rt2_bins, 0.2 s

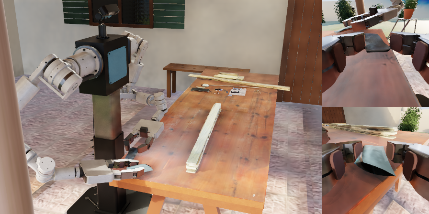R 339 -315 30, 71 69 -15, 69 -72 -3, 55. L 226 -146 29, -2 -99 -16, -100 3 -3, 44. Camera 945 -1676 888, -32 88 -34, 94 34 0

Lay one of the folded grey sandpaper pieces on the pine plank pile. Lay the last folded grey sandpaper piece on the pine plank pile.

0 128 128 131 128 128 128 118 130 129 131 128 128 129 150
